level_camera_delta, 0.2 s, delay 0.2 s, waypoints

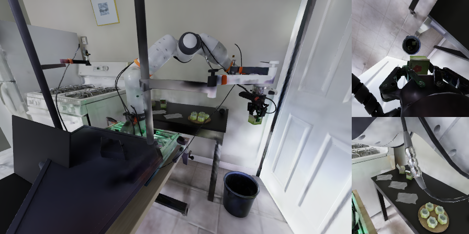R 516 352 831, 2 100 0, -18 1 98, 58. Camera 446, 0 38 93, 100 0 0

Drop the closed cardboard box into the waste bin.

R505490505500500502522
